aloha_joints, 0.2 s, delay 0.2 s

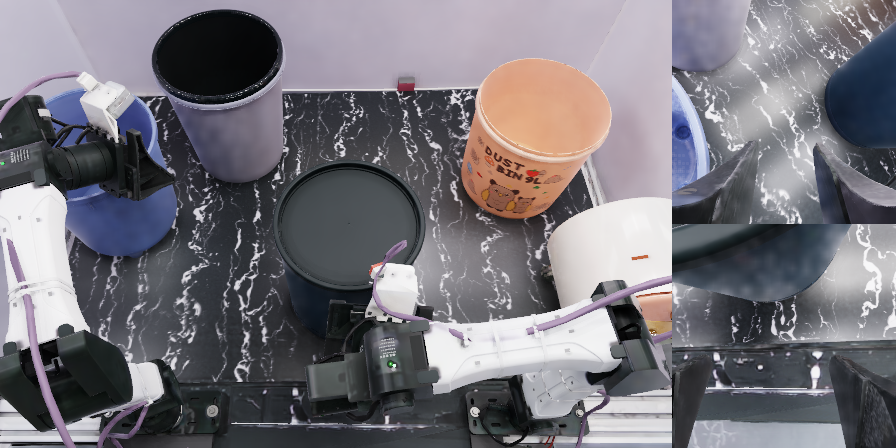R joints 96 87 77 -82 45 101, 70 -33 191, 71 4 -70, -4 -99 -10, 86. L joints 21 76 82 -60 53 29, 303 293 299, 63 -61 -48, -57 -78 26, 41. Camera -182 14 958, 51 0 -86, 1 -100 0
[0.359, 1.320, 1.438, -1.046, 0.917, 0.505, 0.46, 1.678, 1.520, 1.343, -1.436, 0.787, 1.767, 0.98]

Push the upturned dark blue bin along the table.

[0.437, 1.353, 1.499, -1.012, 0.925, 0.723, 0.45, 1.678, 1.616, 1.355, -1.373, 1.010, 1.685, 0.98]
